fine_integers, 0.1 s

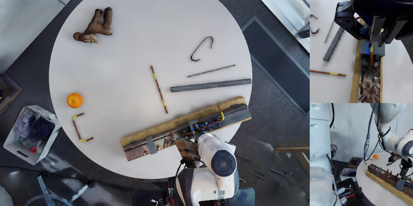R 508 56 174, -3 2 -100, -90 -44 2, 21. Camera 757 231 1100, -13 1 -99, 1 -100 -1
50839,5606,17384,26611,-16673,-498,2135

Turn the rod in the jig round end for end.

51336,5779,15970,26460,-16904,-69,2099
